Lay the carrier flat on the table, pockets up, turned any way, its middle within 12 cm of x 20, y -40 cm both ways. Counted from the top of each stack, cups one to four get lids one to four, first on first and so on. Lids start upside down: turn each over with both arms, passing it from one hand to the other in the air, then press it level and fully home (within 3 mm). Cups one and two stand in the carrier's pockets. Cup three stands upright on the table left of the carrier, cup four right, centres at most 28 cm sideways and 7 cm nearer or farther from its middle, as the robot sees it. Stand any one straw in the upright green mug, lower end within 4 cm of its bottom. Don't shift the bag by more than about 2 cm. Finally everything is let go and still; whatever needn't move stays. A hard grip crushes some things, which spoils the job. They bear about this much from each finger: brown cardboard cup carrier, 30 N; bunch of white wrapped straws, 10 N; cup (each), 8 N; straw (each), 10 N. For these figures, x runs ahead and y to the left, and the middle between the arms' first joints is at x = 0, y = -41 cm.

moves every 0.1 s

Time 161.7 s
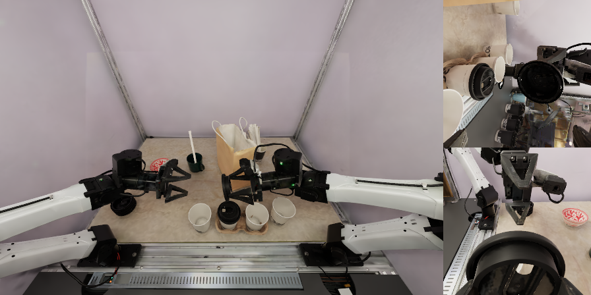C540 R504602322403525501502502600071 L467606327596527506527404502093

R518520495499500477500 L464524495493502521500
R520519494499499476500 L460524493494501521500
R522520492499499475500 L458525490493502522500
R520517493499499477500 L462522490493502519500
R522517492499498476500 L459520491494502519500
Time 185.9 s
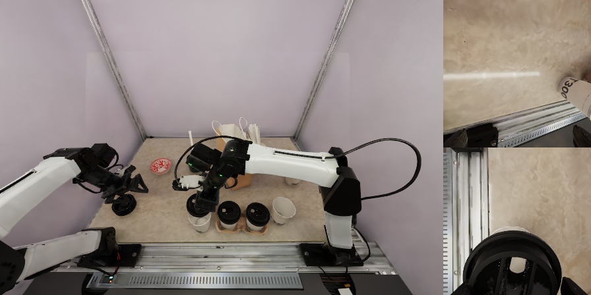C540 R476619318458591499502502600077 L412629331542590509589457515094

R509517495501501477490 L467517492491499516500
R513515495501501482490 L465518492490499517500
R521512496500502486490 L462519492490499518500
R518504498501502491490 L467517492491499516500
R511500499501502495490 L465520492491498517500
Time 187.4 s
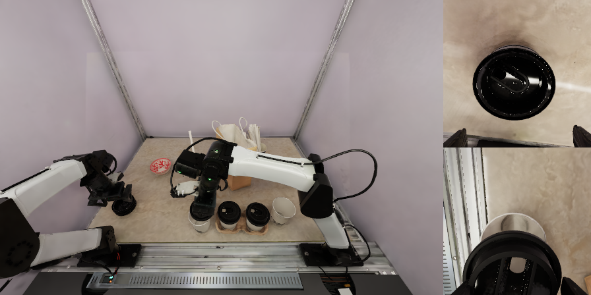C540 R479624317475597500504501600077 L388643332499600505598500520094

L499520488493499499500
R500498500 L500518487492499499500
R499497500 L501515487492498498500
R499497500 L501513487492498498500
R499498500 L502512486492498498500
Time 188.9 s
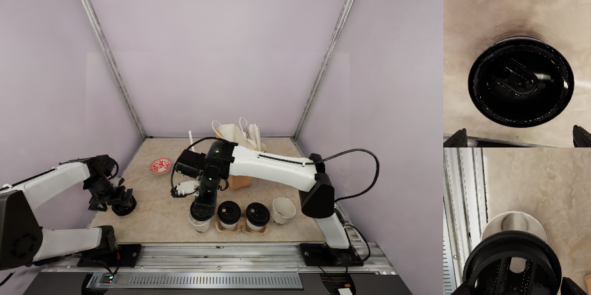C540 R479624317475597500504501600077 L387648330499600499598501521094

hold
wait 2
R492510500502500501490 L501506502
R487518500504500501490 L501511503
R487519499504500501490 L501511504
R490523500504500500490 L500512509
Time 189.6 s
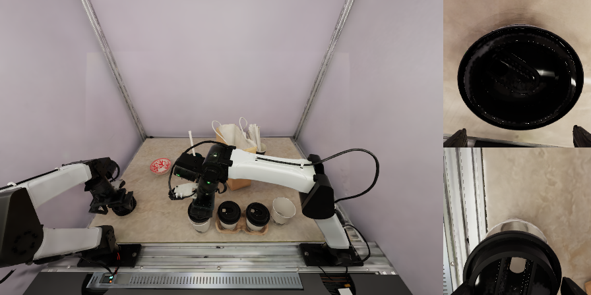C540 R477626316473596502502499600077 L387651328500600495598501521094

R493525502 L498511514503499501500
R496523503 L498510513503499501500
R497515503 L498507516503499501500
R496507503 L497503518504499501500
R498506502 L497502519504499501500
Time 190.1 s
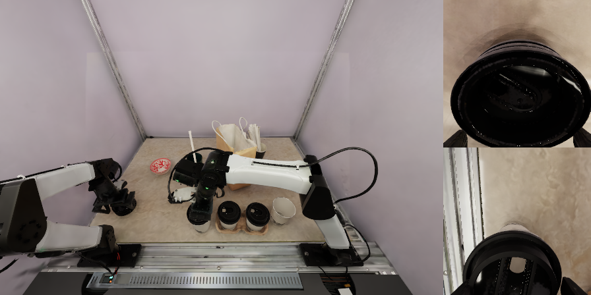C540 R475630316472596503502497600077 L387655330500600495598501521094

R500506501 L497499518504499501500
R500506501 L497497519505499501500
R501506501 L496495521505499501500
R501506500 L496494524506499501500
R501506500 L495493526506499501500
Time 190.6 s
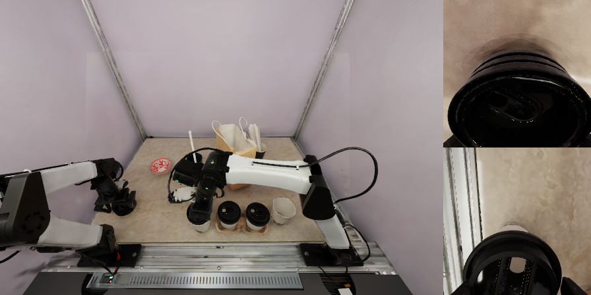C540 R475630317472596505503496600077 L387656332501600494598501521094

R501506500 L496494523506500501500
R500505500 L497494520506500501500
R500504500 L497494517506500501500
R500503500 L498494516506500501500
R500503500 L498494516505499501500
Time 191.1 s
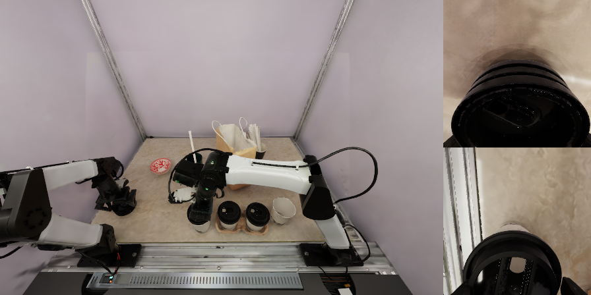C540 R475631317473596505503496600077 L386656333501600494598500521094

R500503500 L498494515505500501500
R500503500 L498494514505499501500
R500503500 L498497508503499501500
L499499504
hold
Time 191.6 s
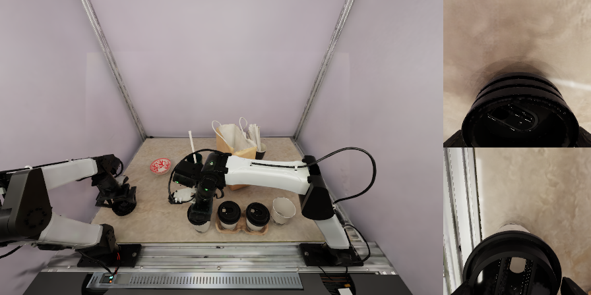C540 R475632317473596504503496600077 L386654337500600498598500521094

hold
hold
R500506500499500499490
R500512500499500497490
R502520499499500495490
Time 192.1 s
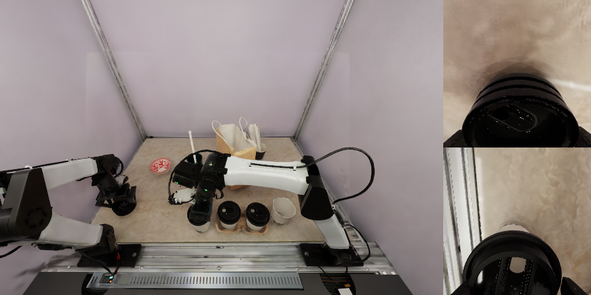C540 R475633317474597504503496600077 L386654337500600498598500522094

R505526499498500493490
R506527498498500492490
R509529498498500491490
R510533498497500489490
R510533498497500489490
R511536497497500488490
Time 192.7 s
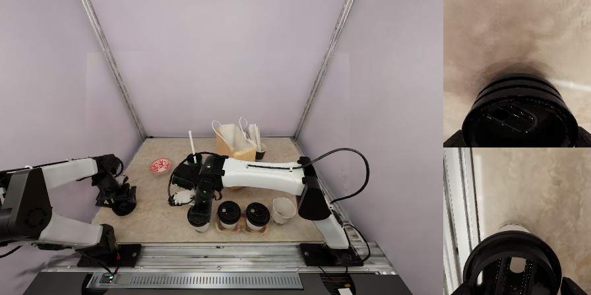C540 R475635317475597504503497600077 L386654337500600498598500522094

R512539497497500487490
R513542497497500487490
R514544497497500486490
R514547497497500485490
R515549497496500485490
R515549497496500485490
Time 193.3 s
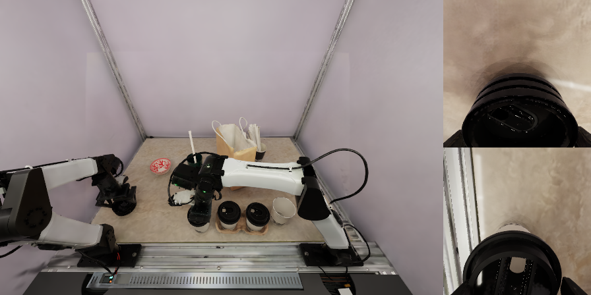C540 R475635317476597504503497600077 L386654337500600498598500522094

R515549497497500485490
R515549497497500485490
R515549497496500485490
R515549497497500485490
R515549497497500485490
R515549497497500485490
R515549497496500485490
R511537498497500489490
R508525498498500492490
R504513499499500496490
R500501500499500500490
hold
R501502500
R501502500499500499519 L500500500500500500492
R501502500499500499519 L500500500500500500492
R501502500499500499516 L500500500500500500494
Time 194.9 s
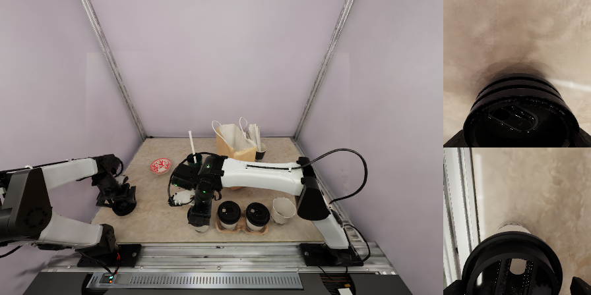C540 R475635317476597504503497600094 L386654337500600498598500522090

hold
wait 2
R503480501500500501500 L503481500500500500506
R506460502500500503500 L505461499
R510457503500500509500 L518456497501501494500
R513460503500500515500 L531461490500501487500
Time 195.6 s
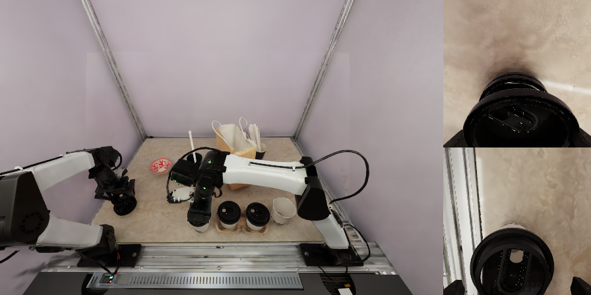C540 R476631317475597504503497600094 L387644341500600504598499520090

R517470501499499517500 L537476481497500484500
R510464504500499524500 L543483479496500480500
R501460506501498529500 L547482483497500479500
R499463506502498529500 L548481486499500479500
R498464506502497529500 L550479488500500478500
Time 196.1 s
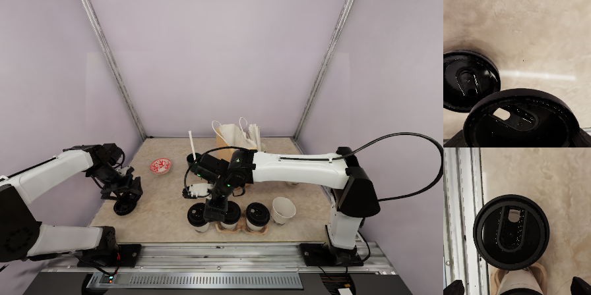C540 R485627317459591503506500600094 L402638337520598502597480516090

R498464506502497530500 L550479488500499477500
R499465505502497529500 L549479489500499477500
R500463505502497530500 L550478489500499477500
R499461505503497530500 L550478490500499477500
R499462504503497529500 L549478491500499477500
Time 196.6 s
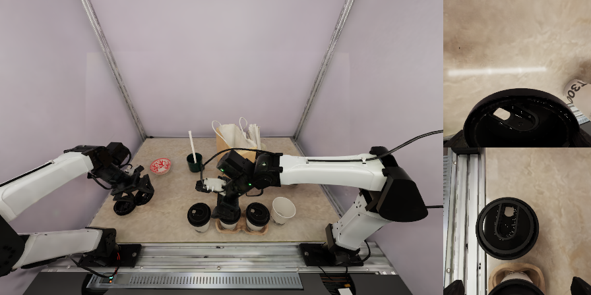C540 R490623319439579503506502600094 L419632333542591502590458512090

R501462504503497529500 L549478492500498477500
R501462504503496530500 L550478493500498476500
R503463504503496529500 L549480494500499477500
R503461504504497530500 L549481494499499476500
R503460503504497530500 L549483494499499476500
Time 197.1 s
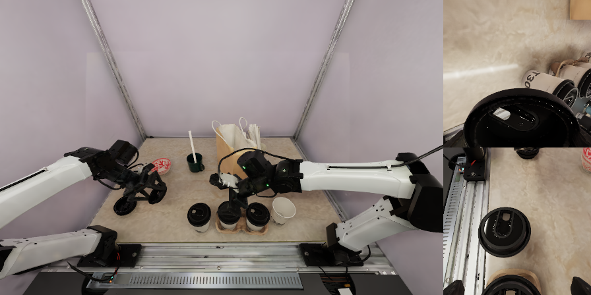C540 R495619320422562503506503600094 L436625331562579503578438509090

R504460502504497530500 L547483494499499476500
R505459502503497530500 L548481495500499476500
R506459502503497530500 L549479496500499476500
R507459502503497529500 L548479497500500476500
R508459501503497529500 L548478498500500476500
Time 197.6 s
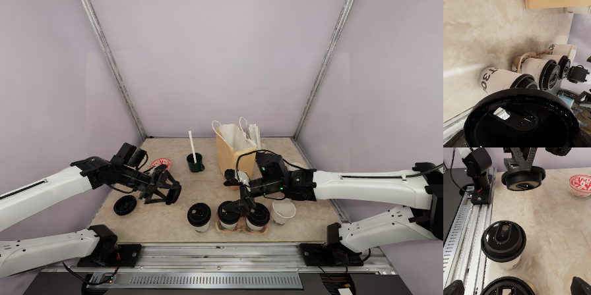C540 R500615322409542503505504600094 L453620328578562502562422507090

R509458501503497530500 L548476499501500475500
R510459500504497529500 L547475499502500476500
R511458500504497529500 L547473499502500475500
R512457500505497530500 L547472500503500474500
R513457500505497529500 L546474502503499475500
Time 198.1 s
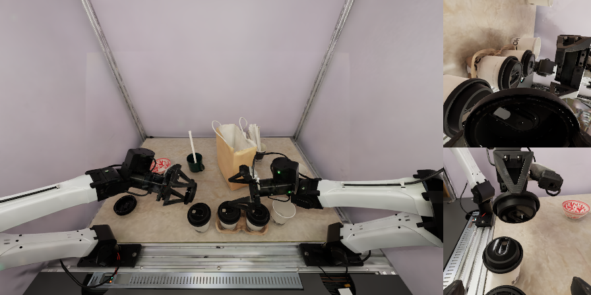C540 R504610324402519503505507600094 L470614325591542499542409506090

R510461498505497524500 L546474502503499476500
R505464496505497518500 L545471503504498476500
R502469495505497513500 L542470503505498476500
R503477496504498509500 L529475504505497480500
R503482496504499507500 L523476505504497482500
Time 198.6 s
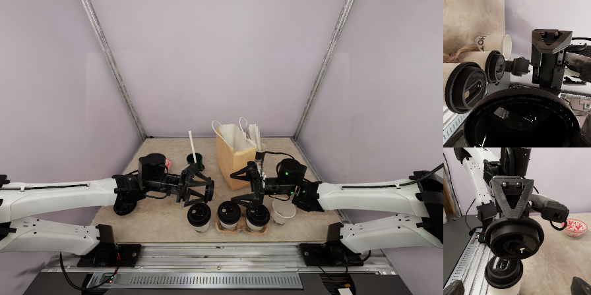C540 R505604324400505502502506600094 L486609324597523498523403505090

R503485497503499506500 L518477504504497483500
R503487497503499505500 L518481502504498485500
R502491498502500504500 L516484500504499487500
R502496499 L512484501504499488500
R501500501 L509484501504499489500
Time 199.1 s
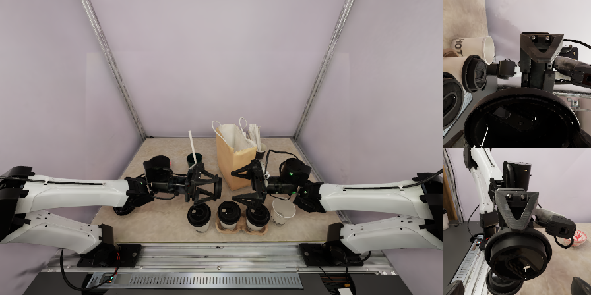C540 R506601323400500501501503600094 L493606324599512498512401504090

L507485501503499490500
L507485500503499490500
R500501501 L507485500503499490500
R500501501 L507485501503499491500
L504486502503499492500
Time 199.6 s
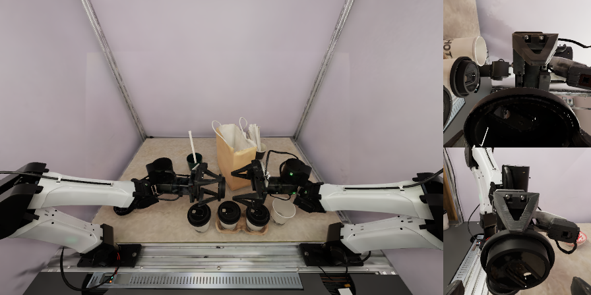C540 R506600323400500501501503600094 L496605323600507498507400504090

L501486502503498493500
L500485502503498493500
L500486501503499494500
L499487501503499494500
L499488501503499495500
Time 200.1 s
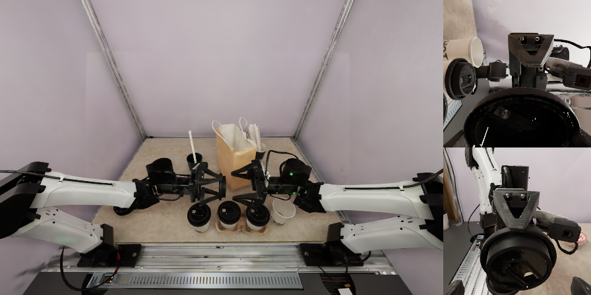C540 R506600323400499501501503600094 L496604323600504498504400503090

L499490501503499495500
L499493501502499497500
R499502500 L499496500
hold
hold
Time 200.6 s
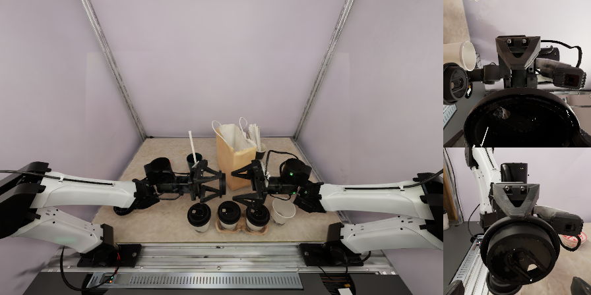C540 R506601323400500501501503600094 L496601324600500500500400500090

L499502499
L499501499
L499502499
L499502499
L499502499
L499501499
L499502499
L499502499
L499503500
L500503500
L500502500
L500502500
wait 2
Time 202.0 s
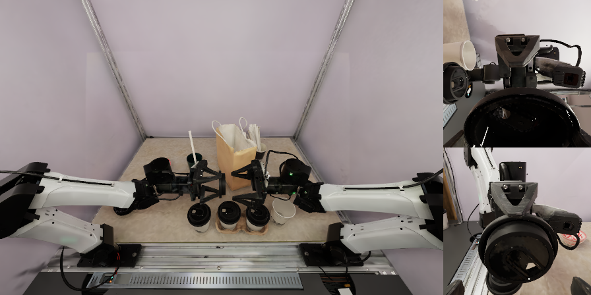C540 R506601323400500502502503600094 L496601324600501500501400501090

hold
hold
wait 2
R494499502
R490499502
R487498503
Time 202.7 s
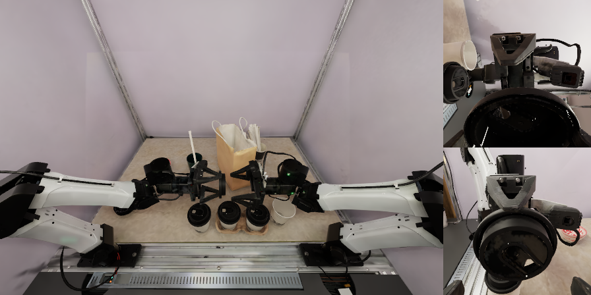C540 R505604324400503502502505600094 L496602324600501500501400501090

R487492502
R488486501503499503500
R488485500503499504500
R488485500503499504500
R488487499503499504500
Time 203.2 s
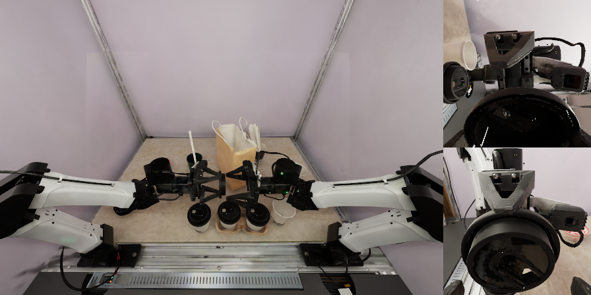C540 R501604324400504502502506600094 L496602324600501500501400501090

R490487499503500504500
R493485499504500505500
R495484499504500505500
R496484499504499505500
R497484499504499505500
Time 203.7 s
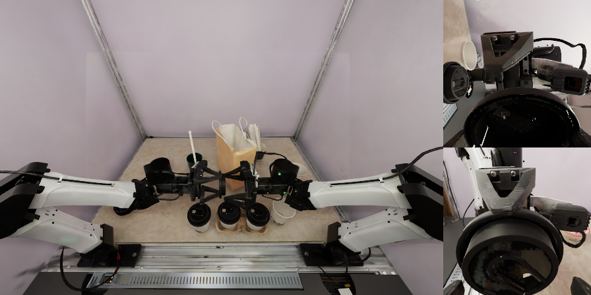C540 R500605325400505502503506600094 L496602324600501500501400501090

R497484499504499505500
R497484499504499505500
R497486499503499504500
R498491498502499503500
R499496498
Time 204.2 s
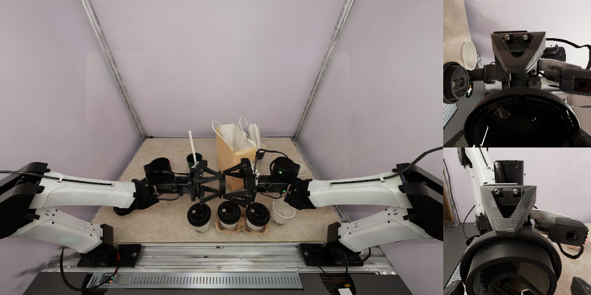C540 R499601325400500502502503600094 L496602324600501500501400501090

hold
hold
R500502500
R500502500
R500502500
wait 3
R501501499500500499472
R501501500500500499472
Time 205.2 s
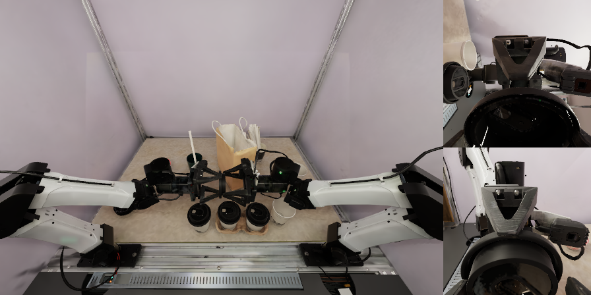C540 R499601324400500502502503600081 L496602324600501500501400501090

R501501500500500499482
R501501500500500499491
R501501500500500499491
R501501500500500500491
L500500500500500500514
L500500500500500500505
hold
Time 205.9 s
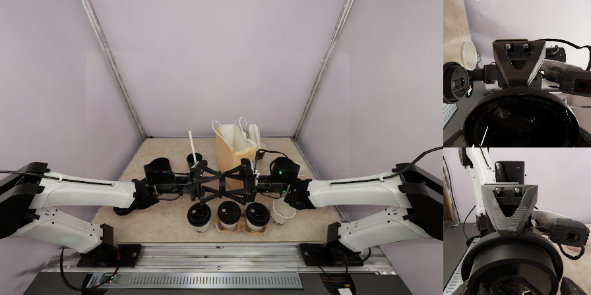C540 R499601324400500502502503600076 L496602324600501500501400501093

hold
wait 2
L485500501
L470499502
L462499501
R509504500499500493490 L458496505500501505500
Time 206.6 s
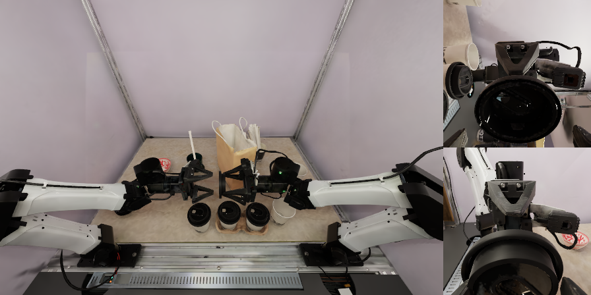C540 R499601324400501502502503600076 L488601325600500502500400500093

R517507500499500486490 L459498505499503511500
R519508499499499484490 L467503504499504514500
R521509499498498481490 L467504505499505517500
R521515499497497477490 L468503506499506520500
R519519498496497478490 L471502505499506518500
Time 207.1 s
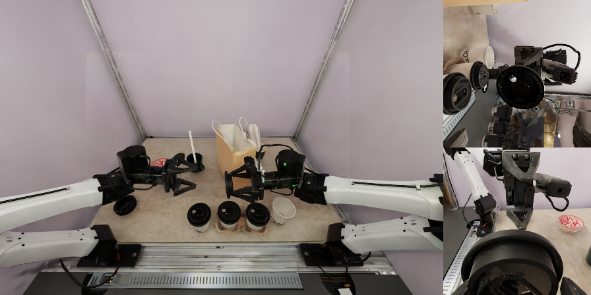C540 R506601325402517503503502600076 L473598331599514505514401501093

R523520497496497477490 L466500505499505519500
R525521495495497476490 L464504502498507520500
R523518495495497478490 L468504500497507518500
R525516494496497478490 L464502502497506518500
R528517493495496476490 L463506499496507520500
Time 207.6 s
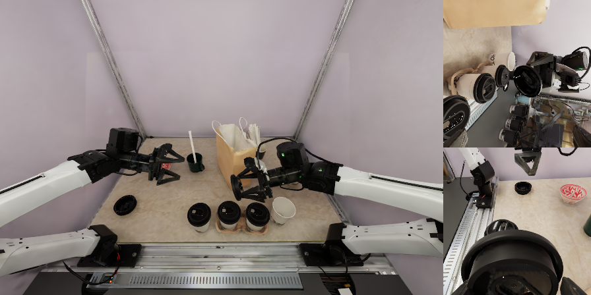C540 R513606325409541501503504600076 L460596337594534506535406500093

R525515494496497479490 L467505498496507517500
R529515494496497477490 L477504493497507511500
R532520494495497474490 L490506485496508506500
R538522496495498470490 L497503485496507502500
R542523497496499468490 L500497490498506500500
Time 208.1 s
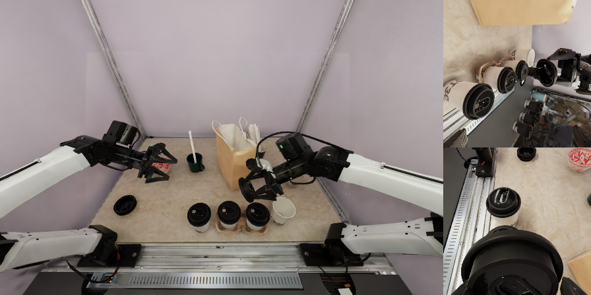C540 R522608325422562498502505600076 L453599338588547503547412502094

R546526495497499466490 L501494494499505499500
R550526493498499465490 L502492495499504498500
R552525494499499465490 L502493497499503498500
R553523494499499466490 L501495497
R554522495499499466490 L501498498
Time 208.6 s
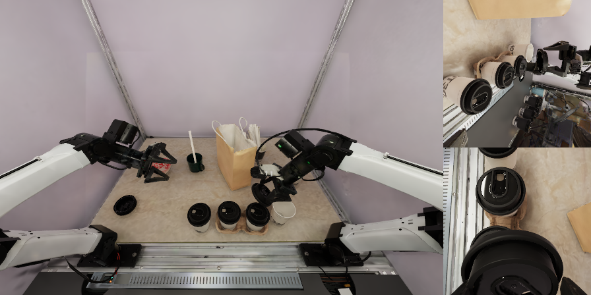C540 R537615324448586499503503600076 L453597336589546499546411501094

R554520495499499466490
R552518496499500467490
R547514496499500470490
R541511496499500474490
R531507496499500481490
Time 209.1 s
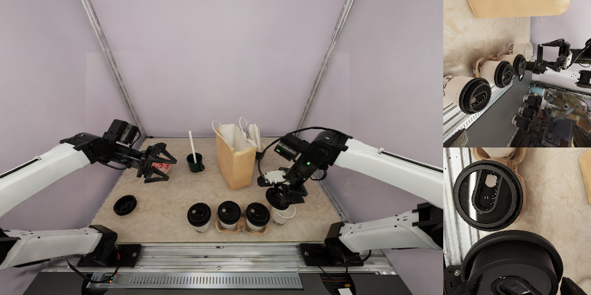C540 R551621324477597500504501600076 L453597336589546499546411501094

R526505496499499484490
R523504497499499486490
R521504496498499486490
R520504496498500487490
R519504496498500488490
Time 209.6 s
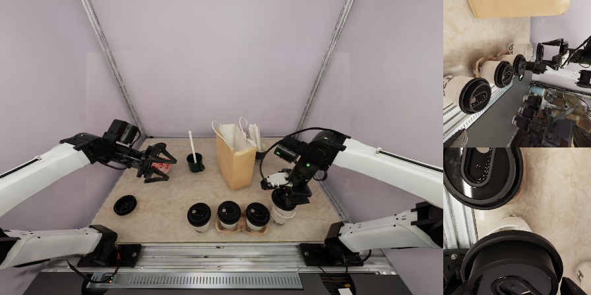C540 R556622324488599501504499600076 L453597336589546499546411501094

R519503496498500488490
R519503495498500488490
R517503495497500489490
R514503495497500491490
R511503494496500492490
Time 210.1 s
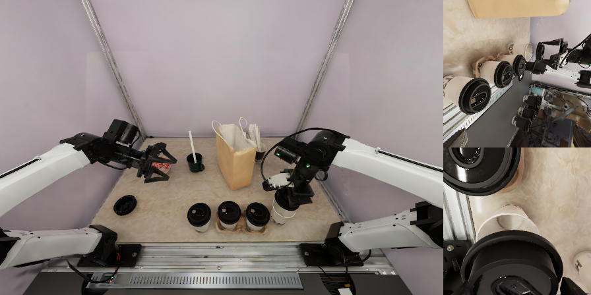C540 R559622325494600503504497600076 L453597336589546499546411501094

R509502494496500493490
R509502494496500494490
R508501494497500494490
R507500495497500496490
R505500497498500497490
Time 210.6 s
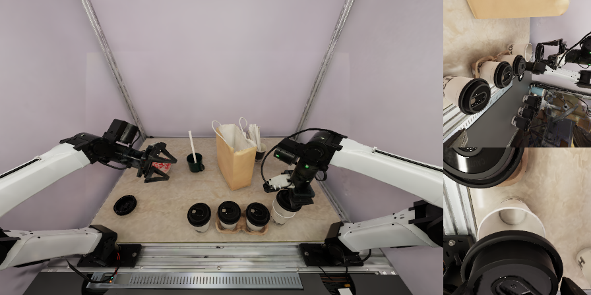C540 R561623324499600500504500600076 L453597336589546499546411501094

R502499498
hold
hold
hold
hold
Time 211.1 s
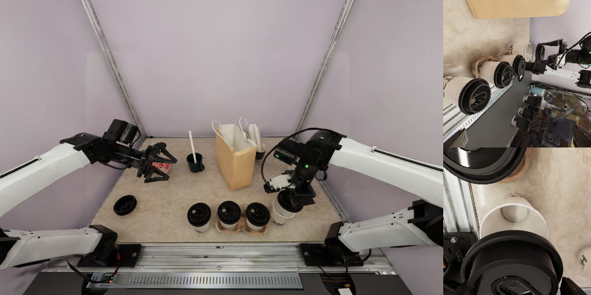C540 R561623323500600500503500600076 L453597336589546499546411501094

hold
R496507501503500502490
R493512501505500503490
R492516500506500503490
R493517500506501503490
R494513502506502503490
R495512504505502503490
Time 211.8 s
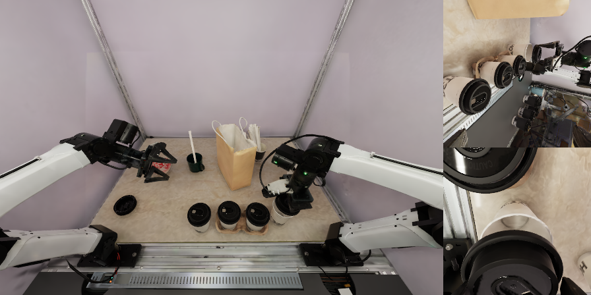C540 R560627322499600503501497600076 L453597336589546499546411501094

R497512504503502503490
R498513503502502502490
R498514502502502502490
R498512502502502502490
R499510502502502502490
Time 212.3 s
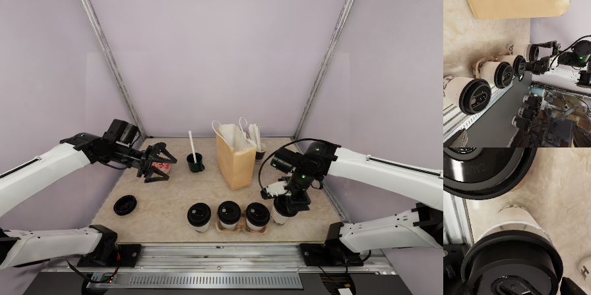C540 R559630323499600504502496600076 L453597336589546499546411501094

R499507502502502502490
R499505501502502502490
R500505501
R500505501
R500505500
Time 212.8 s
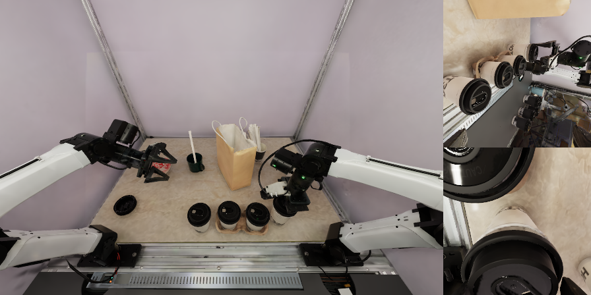C540 R559631323498600505502495600076 L453597336589546499546411501094

R500504500
hold
hold
R500504501498500498490
R500509500496500496490
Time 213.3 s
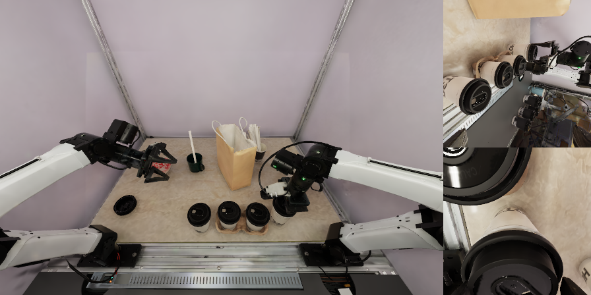C540 R559632323497600506504494600076 L453597336589546499546411501094

R501513499495500494490
R502515498494499494490
R503513498495499495490
R503512497496499496490
R504513496496499496490
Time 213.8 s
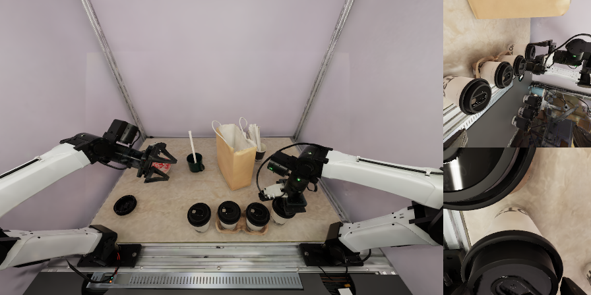C540 R559635323501600503504497600076 L453597336589546499546411501094

R504515496495499496490
R504514496496499496490
R504514495496499496490
R504514495495499496490
R504514495495499496490
R504514495495499496490
R504514496495499496490
R504514495495499496490
R504514495495499496490
R504514495495499496490
R504514495495499496490
R502507498498499498490
R500500501501499500490
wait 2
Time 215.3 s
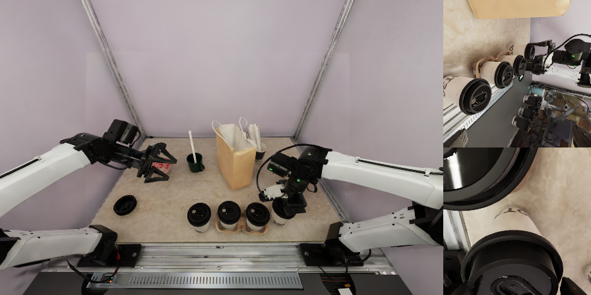C540 R559635323501600503504497600076 L453597336589546499546411501094

R500501501500499500520
R500501501500500500520
R500501500500499500516
hold
hold
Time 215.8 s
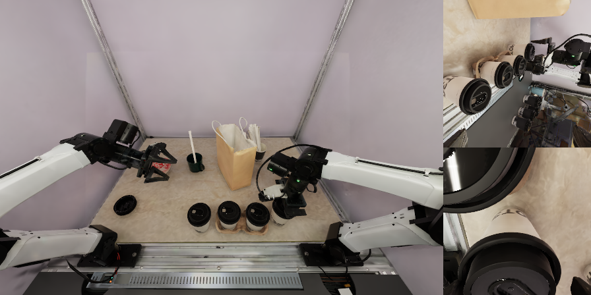C540 R559636323501600504504496600094 L453597336589546499546411501094

hold
R501479500
R501458501500500500500
R500446504500503508500
R501446505499506513500
R505456502496508517500
R504457501495509520500
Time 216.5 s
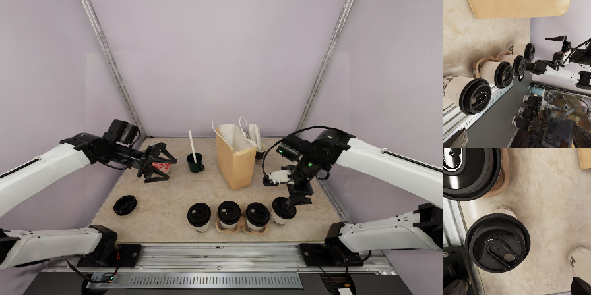C540 R559619328490599508512493599094 L453597336589546499546411501094

R498456501495507523500
R494455501496507525500
R492467498496503519500
R492479494496500513500
R492488492497497508500
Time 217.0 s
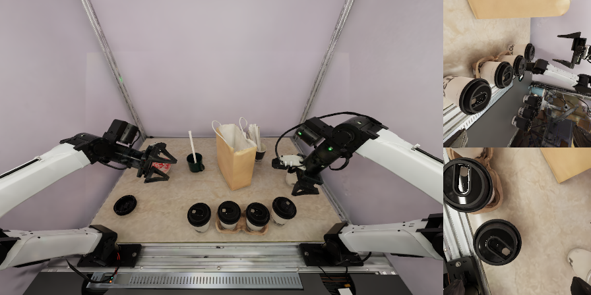C540 R560609330471595509523498597094 L453597336589546499546411501094

R493491494497497505500
R494492496498498504500
R495492497499498504500
R496493498499499504500
R497496498
